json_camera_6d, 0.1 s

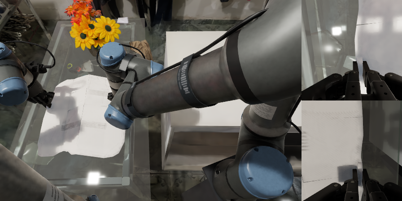R -108 22 780, 2 52 86, 100 0 -2, 9. L -454 18 781, 1 51 86, 100 1 -1, 9. Camera 749, -1 -52 -85
{"right": {"position": [-0.108, 0.022, 0.780], "rotation": [0.013, -0.855, 0.518, 1.000, 0.002, -0.021], "gripper": 0.009}, "left": {"position": [-0.454, 0.018, 0.781], "rotation": [0.013, -0.860, 0.511, 1.000, 0.006, -0.015], "gripper": 0.009}}

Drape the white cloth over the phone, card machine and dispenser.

{"right": {"position": [-0.107, 0.026, 0.785], "rotation": [0.012, -0.855, 0.518, 1.000, 0.000, -0.022], "gripper": 0.000}, "left": {"position": [-0.452, 0.025, 0.790], "rotation": [0.011, -0.857, 0.516, 1.000, 0.001, -0.020], "gripper": 0.000}}
